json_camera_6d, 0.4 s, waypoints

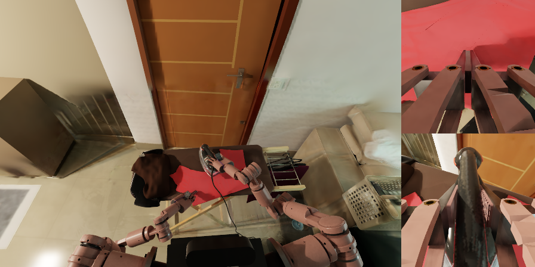R 66 139 1141, -38 -20 90, 88 -37 29, 25. L -35 364 1131, 46 -8 88, 80 46 -38, 0. Camera 1129, -1 -63 -78
{"right": {"position": [0.066, 0.139, 1.141], "rotation": [-0.278, -0.905, -0.322, 0.882, -0.373, 0.288], "gripper": 0.025}, "left": {"position": [-0.035, 0.364, 1.131], "rotation": [0.375, -0.883, -0.281, 0.803, 0.461, -0.378], "gripper": 0.000}}

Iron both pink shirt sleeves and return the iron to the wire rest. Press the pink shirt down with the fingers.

{"right": {"position": [-0.047, 0.176, 1.118], "rotation": [-0.305, -0.889, -0.342, 0.848, -0.417, 0.328], "gripper": 0.000}, "left": {"position": [-0.035, 0.363, 1.131], "rotation": [0.375, -0.883, -0.281, 0.803, 0.461, -0.378], "gripper": 0.000}}
